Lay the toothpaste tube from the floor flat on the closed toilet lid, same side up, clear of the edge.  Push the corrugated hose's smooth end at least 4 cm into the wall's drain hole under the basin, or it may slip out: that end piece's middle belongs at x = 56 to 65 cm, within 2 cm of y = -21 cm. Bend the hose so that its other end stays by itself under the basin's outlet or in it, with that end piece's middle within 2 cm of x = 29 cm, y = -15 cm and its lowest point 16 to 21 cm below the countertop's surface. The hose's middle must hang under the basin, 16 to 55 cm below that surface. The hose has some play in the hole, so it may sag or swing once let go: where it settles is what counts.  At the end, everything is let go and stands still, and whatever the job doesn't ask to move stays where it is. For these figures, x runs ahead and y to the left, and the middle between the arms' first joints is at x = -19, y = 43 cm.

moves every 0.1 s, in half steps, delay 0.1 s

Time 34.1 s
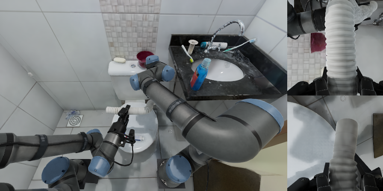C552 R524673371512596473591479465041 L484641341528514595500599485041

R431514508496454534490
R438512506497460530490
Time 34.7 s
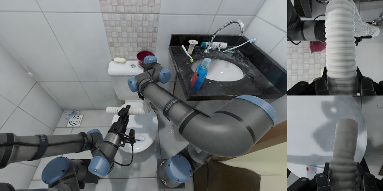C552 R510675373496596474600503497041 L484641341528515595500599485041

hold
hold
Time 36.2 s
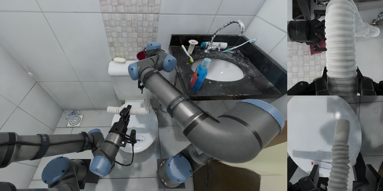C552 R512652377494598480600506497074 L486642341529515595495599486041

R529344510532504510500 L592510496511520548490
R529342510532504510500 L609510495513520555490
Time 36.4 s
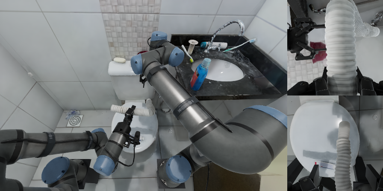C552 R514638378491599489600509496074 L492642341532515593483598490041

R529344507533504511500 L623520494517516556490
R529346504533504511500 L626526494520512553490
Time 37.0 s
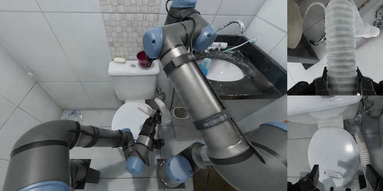C552 R520600380482597517598519496074 L526651341536511593444582513041

L614574553531520517490
L615566560527522521490
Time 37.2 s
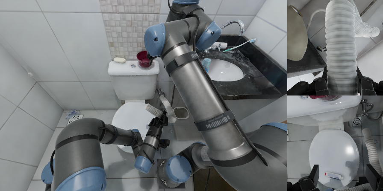C552 R521599380482597518598519496074 L536658345540502592441577524041

L618556565520526529490
L624548565518526534490
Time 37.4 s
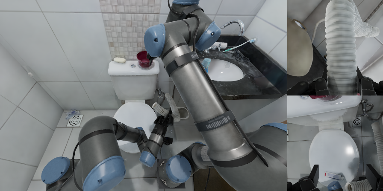C552 R521599380482597518598519497074 L547663351547498588438570535041

L630540562514524539490
L632538559512520540490
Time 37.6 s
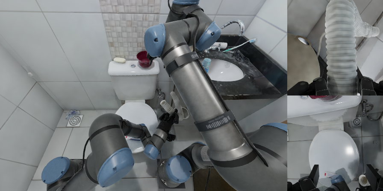C552 R521599380482597518598519497074 L558667356554499584433561543041

L635538553511518542490
L636538549514516542490
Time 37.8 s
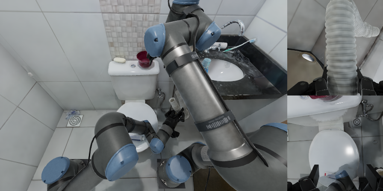C552 R521599380482597518598519497074 L571671362559503581429550550041

L634534545522516541490
L634532545531514541490
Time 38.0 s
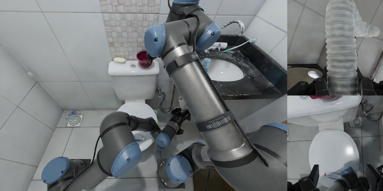C552 R521599380482597518598519497074 L583674366563507578426538556041

L620524548536516535490
L609520552538516529490
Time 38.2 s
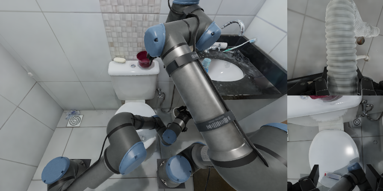C552 R521599380482597518598519497074 L595676370565508575425522562041

L578510556532514518490
L562504560528512511490
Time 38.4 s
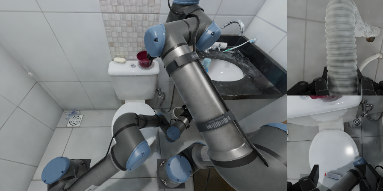C552 R521599380482597518598519497074 L605677375569504573427509568041

L533500556514506505490
L521500548509504502490
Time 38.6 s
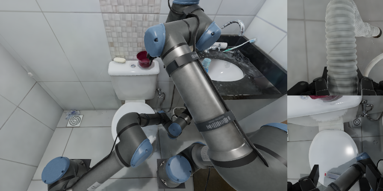C552 R521599380482597518598519497074 L609677380571501570430501571041

L506502527
L502504513
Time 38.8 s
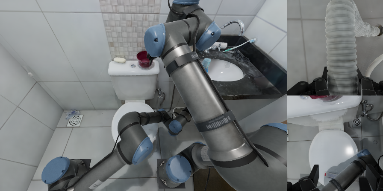C552 R521599380482597518598519497074 L611677384572499570430499572041

L500504500
hold
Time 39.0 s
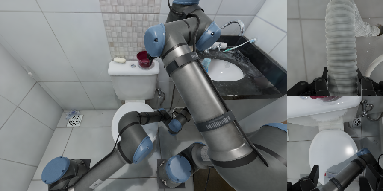C552 R521599380482597518598519497074 L611677385572499570430499572041

hold
L502504504
L502504507499498501490
L505504515
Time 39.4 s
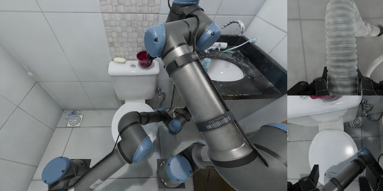C552 R521599380482597518598519497074 L611677385572499570430499572041

L505504521499496501490
L510502525500496500490
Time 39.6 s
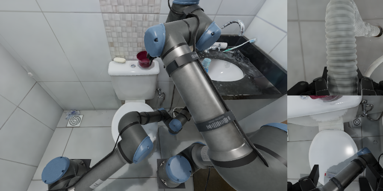C552 R521599380482597518598519497074 L612678387571500570430499571041

L510502525499494501490
L514498526499494501490
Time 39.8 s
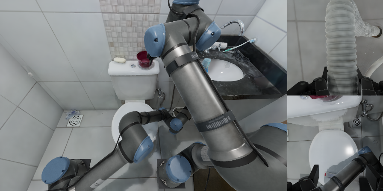C552 R521599380482597518598519497074 L613678389570500571429499570041

L516498527499494501490
L519496530500492500490
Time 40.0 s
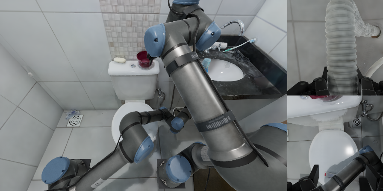C552 R521599380482597518598519497074 L614678391569501573427499569041

L522496530499490501490
L526496531499488501490
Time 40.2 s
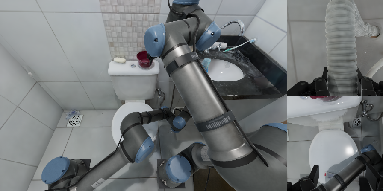C552 R521599380482597518598519497074 L615678394567501574426499567041

L529496531499490504490
L526496531500490503490
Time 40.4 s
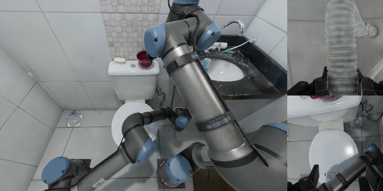C552 R521599380482597518598519497074 L618677397564502577423498564041

L521496527500492503490
L514498515
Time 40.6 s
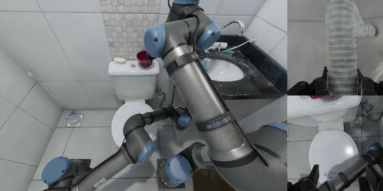C552 R521599380482597518598519497074 L620677400562503579421497562041

L506500505
hold
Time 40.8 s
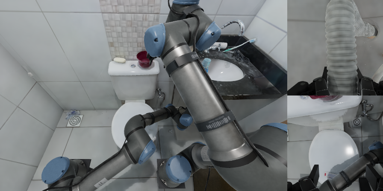C552 R521599380482597518598519497074 L621676401560503580420497561041

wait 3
L497496500500502503490
L494494500500504506490
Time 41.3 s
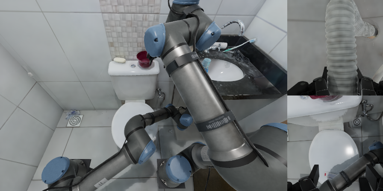C552 R521599380482597518598519497074 L621677401561503580421497561041

L492482503502506507490
L489468506505506507490
